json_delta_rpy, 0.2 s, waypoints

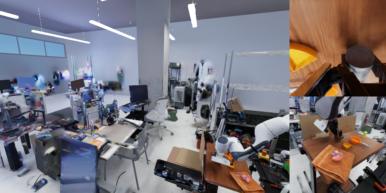R 659 95 31, 0 -48 -88, 100 -1 0, 43. Camera 747 1379 888, 46 -86 -22, -88 -47 0

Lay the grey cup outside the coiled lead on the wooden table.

{"arm": {"position": {"x": 2.5, "y": 1.8, "z": -6.4}, "rotation": {"roll": -1.3, "pitch": 0.5, "yaw": -0.1}, "grip": 0.03}}
